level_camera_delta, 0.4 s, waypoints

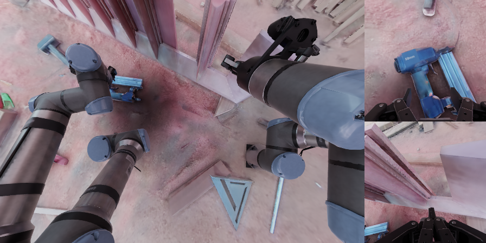R 147 355 215, -10 77 63, 89 35 -28, 0. L -393 585 255, -37 92 14, 46 5 89, 71. Camera 740, -2 99 11, 100 2 0

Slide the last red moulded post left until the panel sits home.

R478576521525508482500 L501547489498476500501
